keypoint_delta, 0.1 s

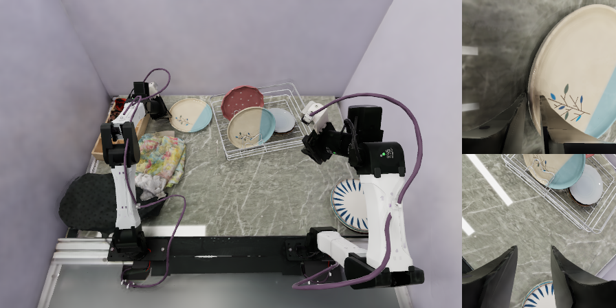R 232 610 407, -53 60 60, 60 -24 76, 40. L -280 930 776, 31 73 61, 88 -46 11, 17. Camera 955, 2 85 52, 100 -2 0

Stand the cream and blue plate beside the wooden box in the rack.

R500500500497501496503499503 L499501500497503498507498500
